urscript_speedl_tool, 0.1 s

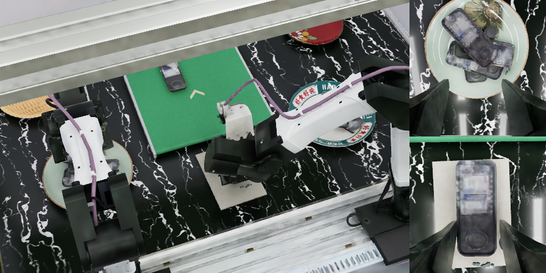R 64 1149 793, -22 68 70, 94 -3 33, 47. L -254 1062 774, -19 83 53, 94 0 34, 64. Camera 1198, 0 80 61, 100 0 0

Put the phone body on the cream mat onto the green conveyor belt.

speedl(in_tool([0.204, 0.074, 0.153, -0.02, -0.02, -0.02]), a=5) # right
rq_move(251) # right
speedl(in_tool([0.000, 0.000, 0.000, 0.00, 0.00, 0.00]), a=5) # left
rq_move(66) # left
